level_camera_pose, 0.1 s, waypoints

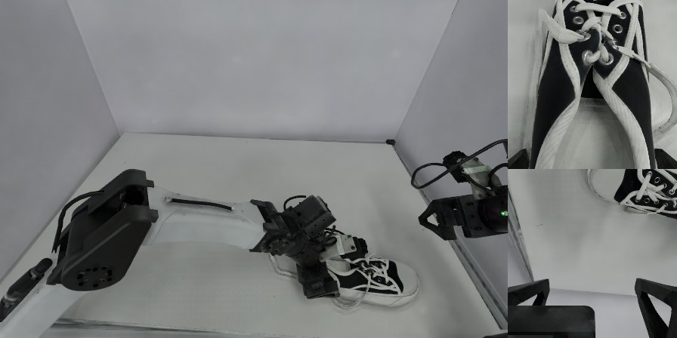R 374 382 305, -9 82 56, -99 1 -16, 93. L 177 554 284, 63 77 -1, -1 0 -100, 93. Camera 594, 1 66 75, 100 -1 0
R593595326491582556401501484093 L544639321563577499499500400093

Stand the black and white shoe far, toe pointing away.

R594595326491582556401500483093 L544639320562579499499499400089
